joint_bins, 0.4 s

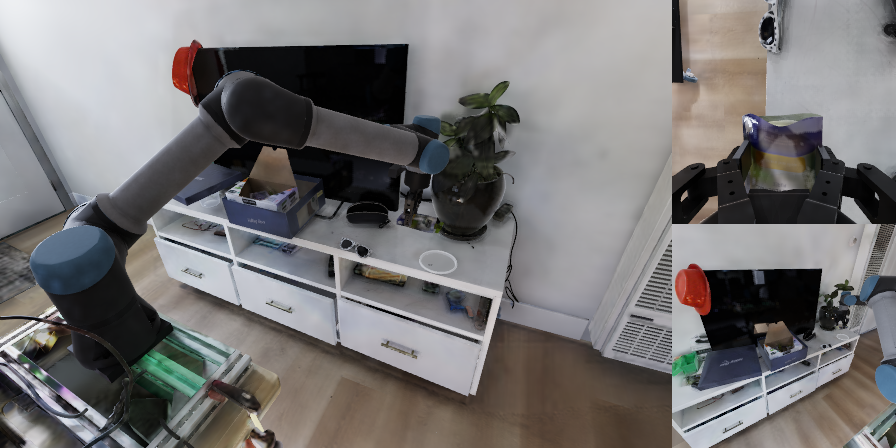R joints -217 -31 53 -104 -92 -130, 709 -371 152, -13 6 -99, 99 6 -13, 53. Camera -180 -632 698, 73 44 -52, 48 -87 -6

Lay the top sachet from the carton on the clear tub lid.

122 142 103 139 128 125 38
